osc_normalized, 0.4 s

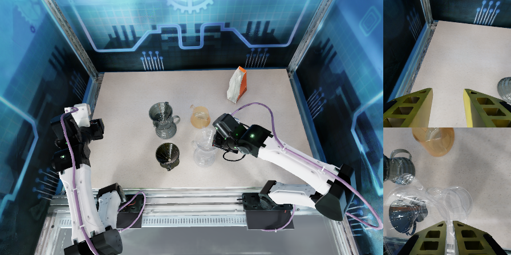R 205 -103 179, 41 29 -86, -18 -90 -39, 5. L 249 372 268, 81 15 -57, 17 -98 0, 35. Camera -157 -12 941, 49 2 -87, -1 -100 -2

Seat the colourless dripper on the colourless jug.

[0.001, -0.004, -0.071, 0.000, 0.008, -0.003, 1.00, 0.000, 0.000, 0.000, 0.000, 0.000, 0.000, 0.23]
